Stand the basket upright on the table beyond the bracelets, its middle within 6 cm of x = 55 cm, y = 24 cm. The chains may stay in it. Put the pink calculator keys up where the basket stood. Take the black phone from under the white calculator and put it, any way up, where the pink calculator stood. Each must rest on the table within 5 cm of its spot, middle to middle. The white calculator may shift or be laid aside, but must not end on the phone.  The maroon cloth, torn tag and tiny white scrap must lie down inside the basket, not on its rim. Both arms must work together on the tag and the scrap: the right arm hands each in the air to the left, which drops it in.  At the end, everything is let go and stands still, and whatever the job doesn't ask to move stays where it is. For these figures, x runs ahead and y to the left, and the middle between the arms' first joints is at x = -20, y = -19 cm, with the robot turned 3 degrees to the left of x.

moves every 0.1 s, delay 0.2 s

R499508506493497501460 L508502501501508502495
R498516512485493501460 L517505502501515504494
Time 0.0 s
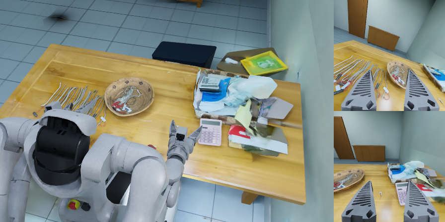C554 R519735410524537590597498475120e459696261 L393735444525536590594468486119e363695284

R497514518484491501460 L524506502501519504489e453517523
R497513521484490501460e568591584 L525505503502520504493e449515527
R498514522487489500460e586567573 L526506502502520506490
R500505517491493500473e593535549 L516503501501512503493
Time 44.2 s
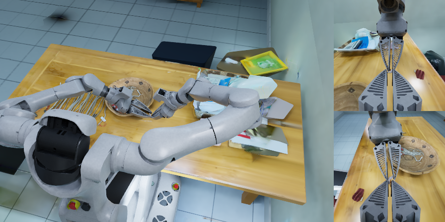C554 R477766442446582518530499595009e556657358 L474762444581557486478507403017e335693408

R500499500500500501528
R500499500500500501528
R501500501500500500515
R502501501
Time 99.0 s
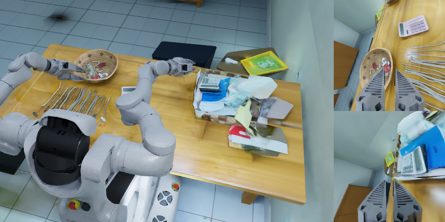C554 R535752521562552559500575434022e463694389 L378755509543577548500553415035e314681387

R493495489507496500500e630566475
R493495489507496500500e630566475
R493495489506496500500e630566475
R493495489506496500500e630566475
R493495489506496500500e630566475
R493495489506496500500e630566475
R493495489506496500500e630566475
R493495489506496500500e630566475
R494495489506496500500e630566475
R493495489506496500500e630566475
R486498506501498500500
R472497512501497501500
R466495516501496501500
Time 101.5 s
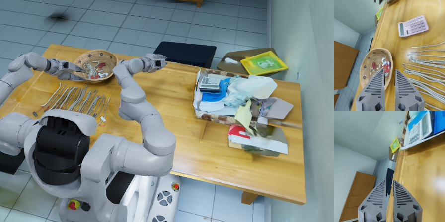C554 R493751531549552570506578437022e460689391 L378755509543577548500553415035e314681387

R479499501500497500500
R483499500500497500500
R484498499
R484498499
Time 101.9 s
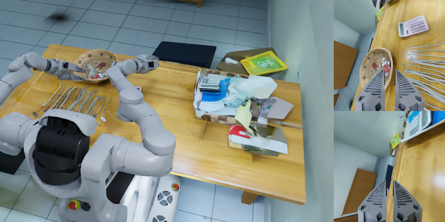C554 R482751531545554572507578437022e459690390 L378755509543577548500553415035e314681387

R486499499501498499500
R490499500
R491499500500498499500
R492497501
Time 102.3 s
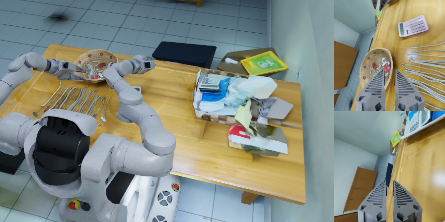C554 R477751530543554572508578438022e458691389 L378755509543577548500553415035e314681387

R493498500
R494497501
R493498501501499499500
R494499500
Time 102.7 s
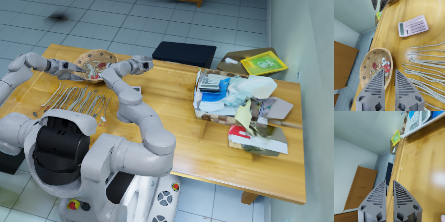C554 R474751530542554573509578438022e458691389 L378755509543577548500553415035e314681387

R496499500
R497499501
R498499501
R498499501
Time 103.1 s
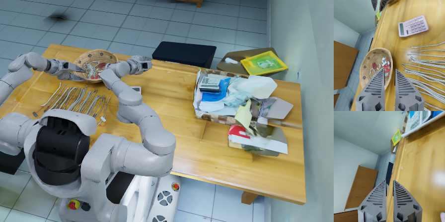C554 R473751530542553574509578438022e458691389 L378755509543577548500553415035e314681387

R498499501
R498498501
R499499501
hold
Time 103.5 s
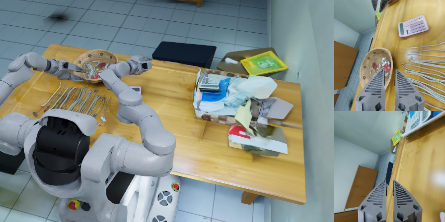C554 R472751530542553574509578438022e459692389 L378755509543577548500553415035e314681387

hold
hold
R501499487
R502499474
R522501471500500502500e585520511
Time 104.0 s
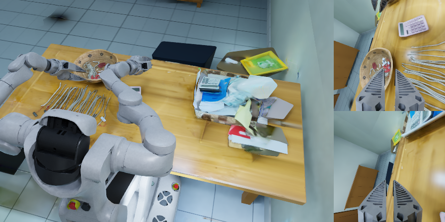C554 R471751529542553574510578439022e462692389 L378755509543577548500553415035e314681387

R537503474500501503500e581514506
R547502479501501503500e571509499
R532499490
R529499491501501501500
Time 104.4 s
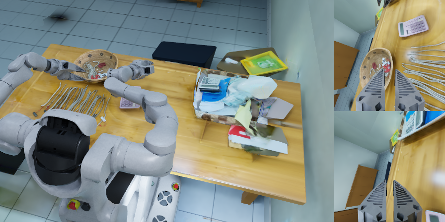C554 R479751520539554575508579439022e488699392 L378755509543577548500553415035e314681387

R532499488501501502500
R540500485501501503500
R527500490
R528500490501501502500
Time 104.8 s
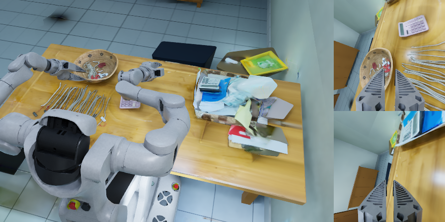C554 R489750516538554575506580440022e502700390 L378755509543577548500553415035e314681387

R531499488502501502500
R539500485502501502500
R526501490
R526502490501501501500
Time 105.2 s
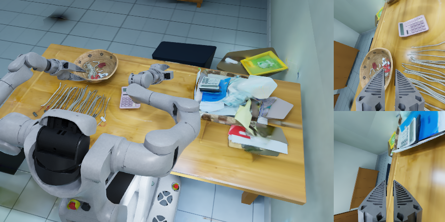C554 R499750512537554576503581441022e515700385 L378755509543577548500553415035e314681387

R529501488501500502500
R536502484501500502500
R525504488e516510478
R524507486e514511476
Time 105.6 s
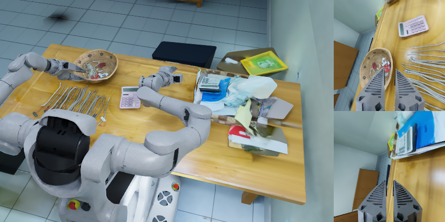C554 R510749507536553577501582443022e524702378 L378755509543577548500553415035e314681387

R527511481499500501500
R534510479500500502500
R523508486
R523511483
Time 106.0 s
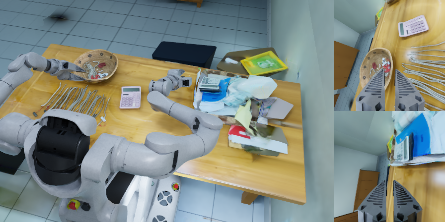C554 R522750501534553578499583444022e532705367 L378755509543577548500553415035e314681387

R526509481
R532511478
R521509485e506507477
R521510484e505508475
